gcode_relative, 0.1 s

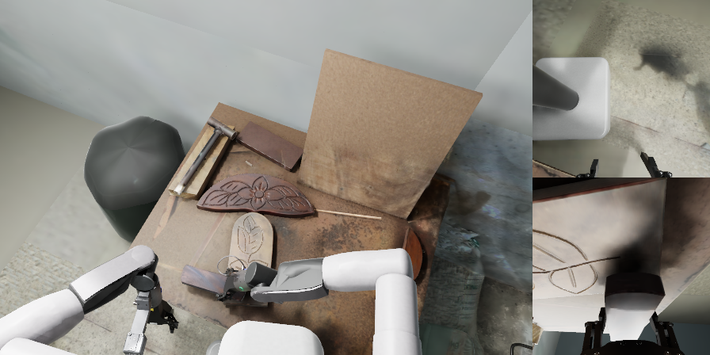R 318 150 61, 11 49 -87, -97 23 0, 58. L 176 316 112, -37 1 -93, 1 100 0, 70. Camera 27 33 1292, 48 0 -88, 5 -100 2

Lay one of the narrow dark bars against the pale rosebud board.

T1 G91 G1 X-3.8 Y16.2 Z0.0 A0.0 B-0.1 C2.7 S43.4
